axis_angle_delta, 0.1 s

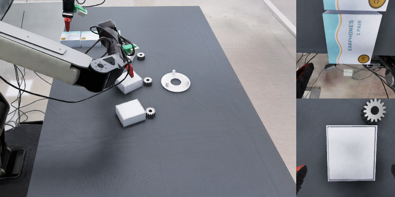R 416 -19 95, 29 14 -95, 48 -87 2, 99. L 153 357 114, -17 -1 -99, -2 -100 1, 99. Camera 369 -921 820, 12 70 -71, 99 -14 4

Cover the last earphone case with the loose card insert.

right position: -0.2 -1.0 0.8; rotation: 0.76 -0.64 -0.12 3.3; gripper: 10.0
left position: 0.0 0.0 0.0; gripper: 10.0
